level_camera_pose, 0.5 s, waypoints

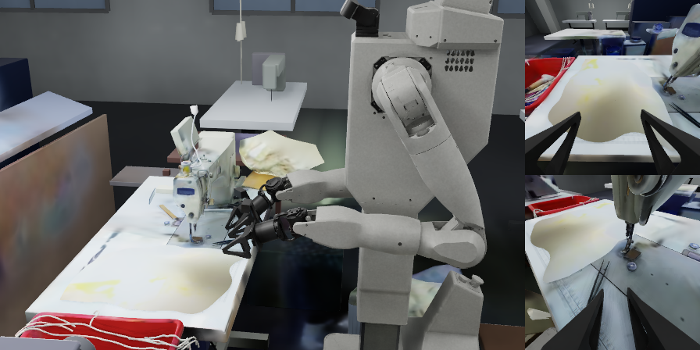R -101 839 1782, -72 46 -52, -58 2 82, 35. L -93 752 1508, -92 36 13, 14 0 99, 89. Camera 869, 0 34 94, 100 0 0
R475710696428546448442502582035 L477688627408536513514500599089

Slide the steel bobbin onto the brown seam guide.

R464712700433541437431499573035
